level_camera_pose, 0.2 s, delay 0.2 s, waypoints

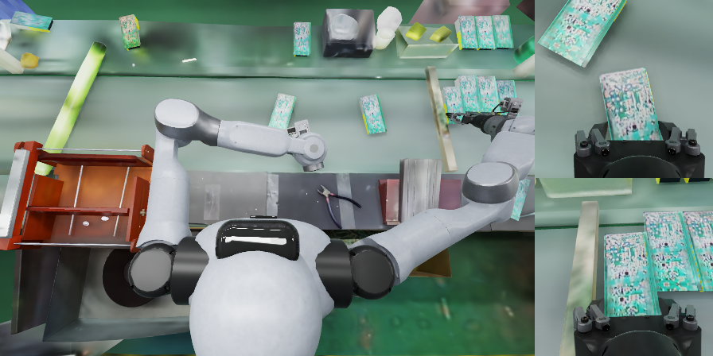R 768 921 503, 2 78 63, 100 1 -3, 75. L 154 920 353, 14 92 37, 96 -22 18, 71. Camera 934, 0 97 25, 100 0 0
R692730376502578563600501497075 L539730338514592537596478518071

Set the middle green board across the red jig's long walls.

R692723375502578563600500497060 L538723338514592537596478517055
